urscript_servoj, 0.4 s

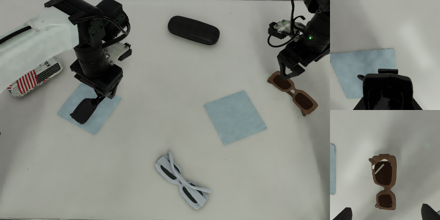R joints 9 129 115 -77 0 -28, 430 -335 101, -2 0 -100, 60 -80 -1, 79. L joints -34 133 119 -76 1 0, 374 149 86, -1 0 -100, -57 -82 0, 45. Camera 2 -2 712, 45 0 -89, 0 -100 0
servoj([0.1513, 2.2512, 2.0132, -1.3504, -0.0035, -0.4905]) # right
rq_move(43) # right
servoj([-0.5904, 2.3286, 2.0780, -1.3327, 0.0100, 0.0022]) # left
rq_move(135) # left

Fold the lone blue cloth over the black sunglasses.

rq_move(42) # right
servoj([-0.5658, 2.3556, 2.1224, -1.3571, 0.0144, -0.0448]) # left
rq_move(148) # left
